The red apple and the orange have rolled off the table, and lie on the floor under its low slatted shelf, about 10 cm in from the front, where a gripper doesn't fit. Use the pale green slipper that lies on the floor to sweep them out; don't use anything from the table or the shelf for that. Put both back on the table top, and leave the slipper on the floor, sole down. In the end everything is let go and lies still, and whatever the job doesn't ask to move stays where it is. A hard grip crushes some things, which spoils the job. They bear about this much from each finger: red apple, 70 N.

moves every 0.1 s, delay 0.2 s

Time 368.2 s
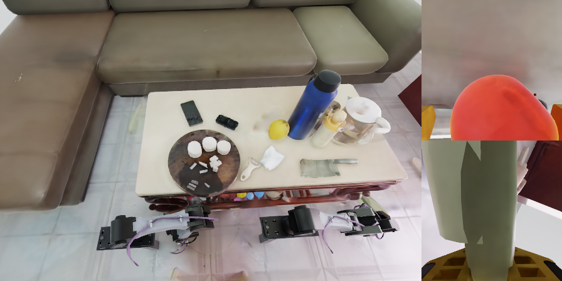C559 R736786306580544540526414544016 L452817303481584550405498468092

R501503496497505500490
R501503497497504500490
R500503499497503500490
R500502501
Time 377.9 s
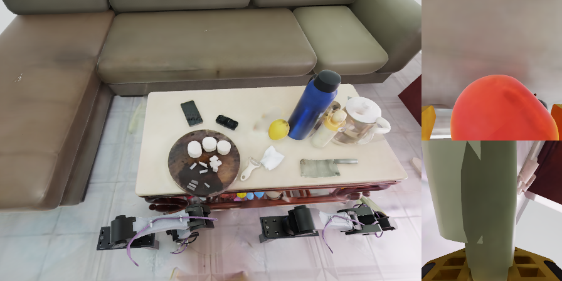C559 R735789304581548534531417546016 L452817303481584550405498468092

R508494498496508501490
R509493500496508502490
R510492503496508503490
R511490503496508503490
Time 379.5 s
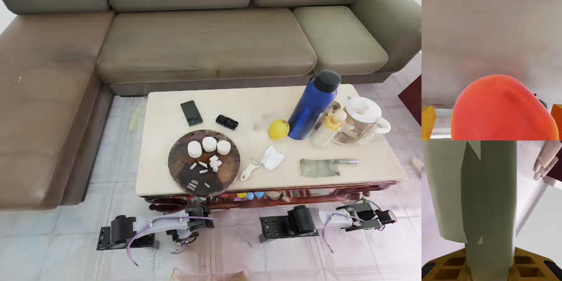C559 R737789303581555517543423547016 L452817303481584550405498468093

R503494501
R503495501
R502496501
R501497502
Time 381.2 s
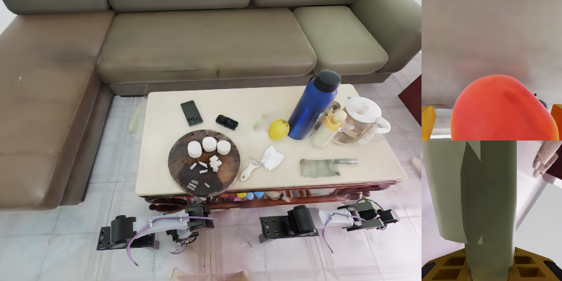C559 R738787303582555515542423549016 L452817303481584550405498468093

hold
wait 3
R468512507512486514490
R436523515523472528490
R470511511514480515490
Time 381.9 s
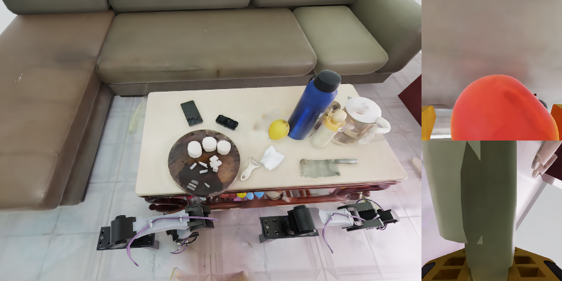C559 R738787303582554515542423549016 L452817303481584550405498468093

R518498502501492494490
R527498503494501489490
R511510504493504493490
R482537503494504506490
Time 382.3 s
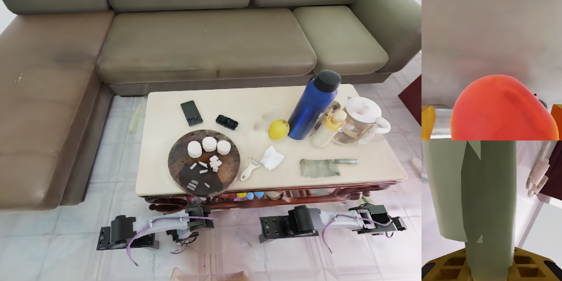C559 R738781303577554534538419544016 L452817303481584550405498468093

R476545501495503509490
R477543498496502508490
R478541497496502508490
R478540497497502508490
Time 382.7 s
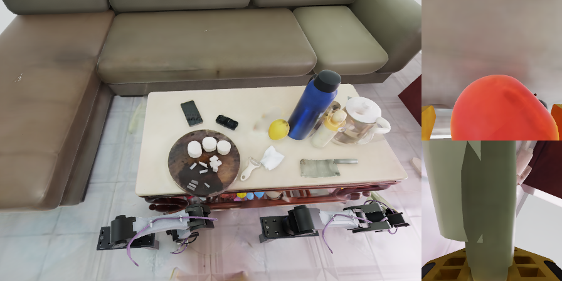C559 R743777305581549531533417545016 L452817303481584550405498468093

R479539498497501508490
R481535499497501507490
R485526500498500506490
R492513501498500504490
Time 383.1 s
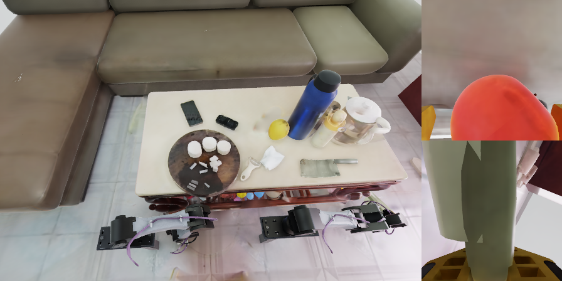C559 R740783304581552529536418545016 L452817303481584550405498468093

hold
R503495501
R503495500
R503495500
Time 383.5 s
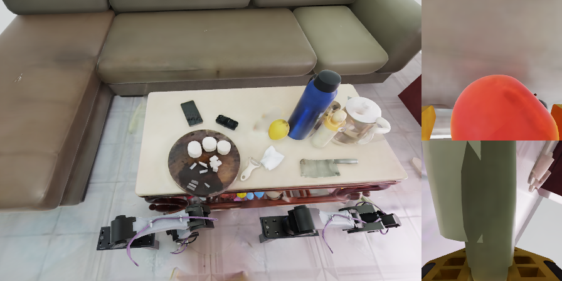C559 R736789304578556528540421547016 L452817303481584550405498468093

R503495500
R503495500
R503495500
R503496500
R503496500
R503496500
R504493498502501499490
R505491496503503498490
R504489490506506499490
R503487483508509499490
R500486473511512500490
R500482464512515500490
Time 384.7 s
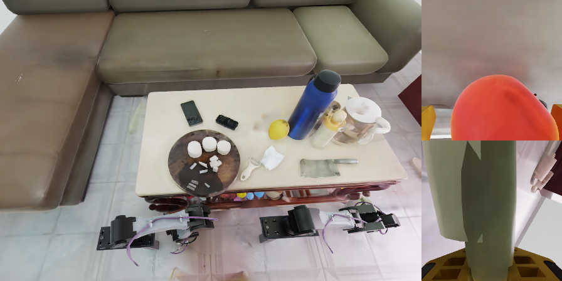C559 R735791304576558527543422546016 L452817303481584550405498468093

R498484453513518500490
R496487447513519500490
R493490447513520500490
R488494449512521501490
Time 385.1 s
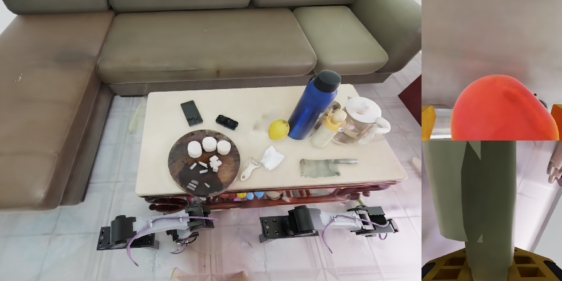C559 R729793295574563523555423534016 L452817303481584550405498468093

R482493456511521503490
R479491460509522503490
R475488465509522504490
R474486467509523504490
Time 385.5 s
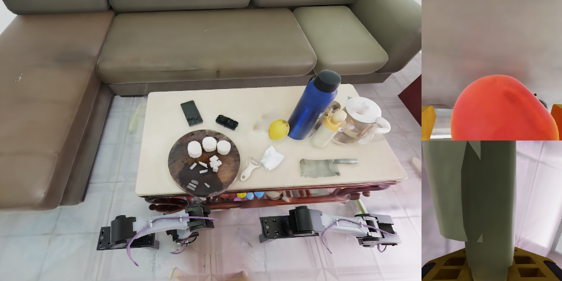C559 R721796280571569514567427515016 L452817303481584550405498468093

R471487472509523504490
R469489475509523505490
R466491483510523506490
R463494489510522507490
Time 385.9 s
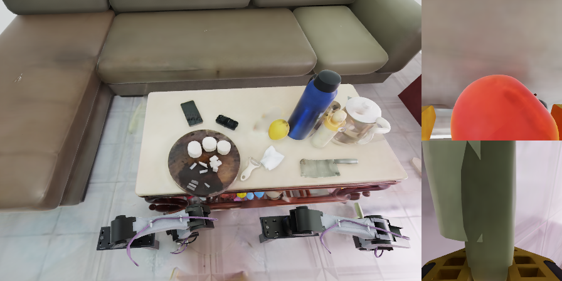C559 R710797273565576506576435499016 L452817303481584550405498468093

R459496494511521508490
R457498498512520509490
R454500501513517511490
R452502502515515512490
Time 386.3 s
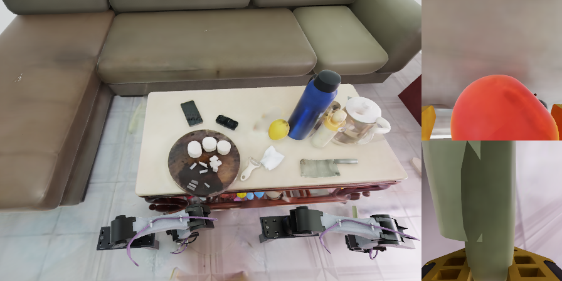C559 R694797271554584500582448477016 L452817303481584550405498468093

R452504501517512513490
R451507500520510514490
R448512502522508515490
R445515505524506516490
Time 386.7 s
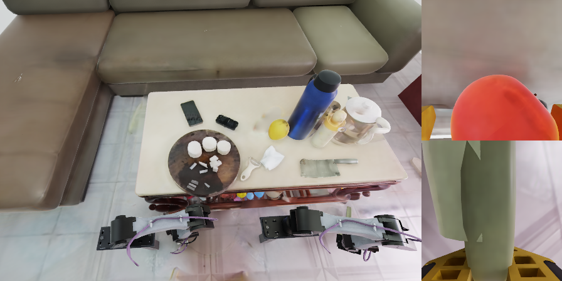C559 R680799271543590503584461462016 L452817303481584550405498468093

R438519511525503518490
R430524516526502520490
R439528522524499518490
R450532528521497516490
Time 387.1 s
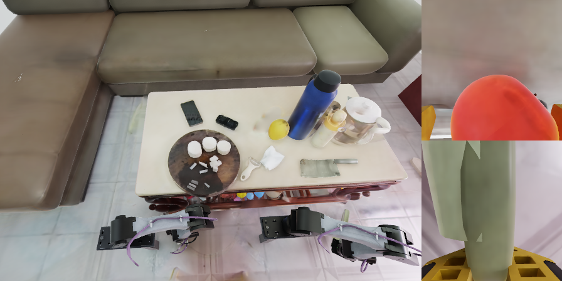C559 R671800267536592514584474452016 L452817303481584550405498468093

R462529542517497514490
R469522552514498512490
R470517560512500511490
R470517561511502511490
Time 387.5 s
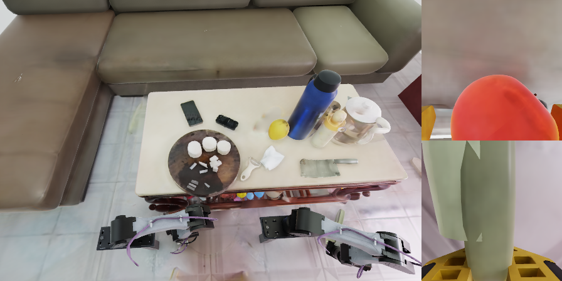C559 R665806269528592525585488448016 L452817303481584550405498468093

R469516555509505511490
R470514557509503509490
R469513561510499508490
R469512564511494507490
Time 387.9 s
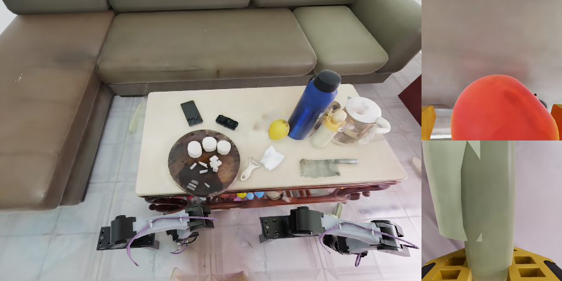C559 R664808279525594524582492443016 L452817303481584550405498468093

R469511561512490506490
R470510559512486504490
R471509554513484503490
R471509551513482503490
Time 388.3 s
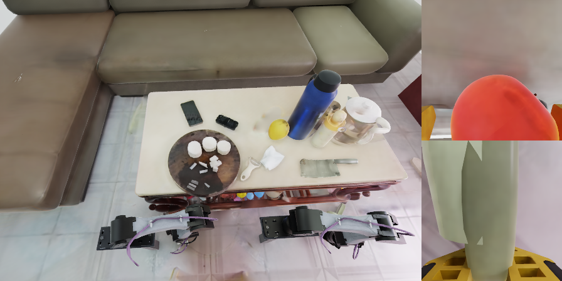C559 R664809284524595519575494434016 L452817303481584550405498468093

R472509549513480502490
R472509548513480502490
R472509547513479502490
R472508547512479502490
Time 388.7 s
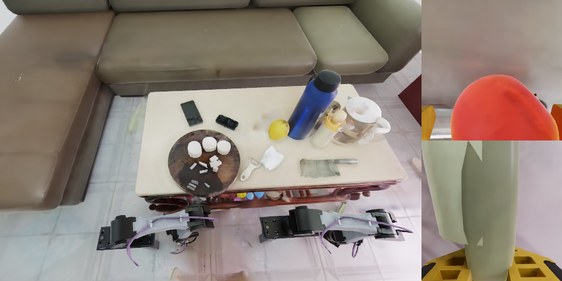C559 R663809285524595518572494431016 L452817303481584550405498468093

R472508547512479502490
R472508547513479502490
R472508547513479502490
R472508547513479502490
R472508547513479502490
R472508547513479502490
R472508547513479502490
R472508547513479502490
R500500500500500500490
hold
R499501503
R499501503
R498501504
R497501504
R496501504
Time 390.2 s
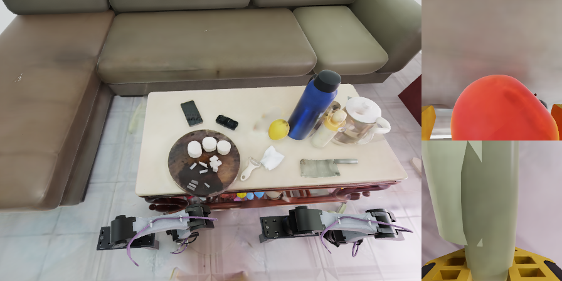C559 R664809285525595517572494431016 L452817303481584550405498468093

R496501504
R495500501
R494498498
R489496490
R485493482502497500490
R481492477503495499490
R476492474504495499490
R480493476504493498490
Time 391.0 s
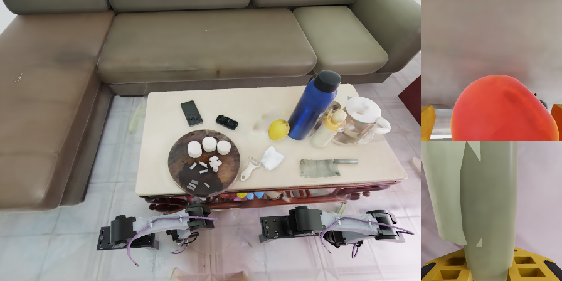C559 R662809283525595517573493432016 L452817303481584550405498468093

R486494480505491497490
R491495483506490497490
R489496485507489498490
R484498488507489501490
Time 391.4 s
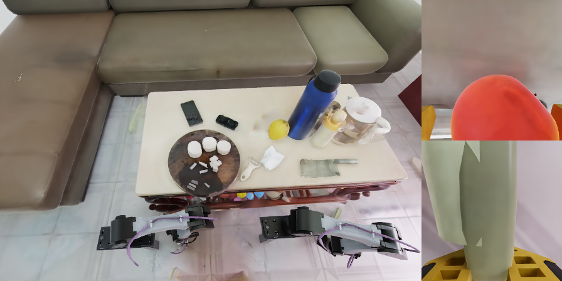C559 R656808276523595521576496435016 L452817303481584550405498468093

R481500490508488503490
R477502497508488505490
R473504503509487506490
R471504509509489508490
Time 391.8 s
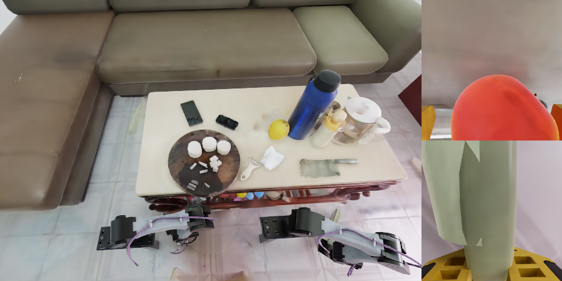C559 R656808269525593526582494443016 L452817303481584550405498468093

R470505512509491509490
R472505512508495508490
R473505511508498508490
R474504510507500508490
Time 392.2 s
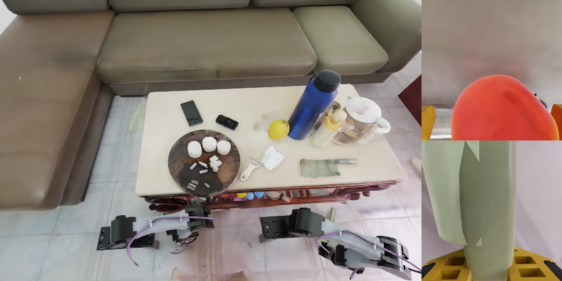C559 R655808269522593530588495452016 L452817303481584550405498468093

R475504509507501508490
R475505509507501508490
R475504509507501508490
R477504508506501507490
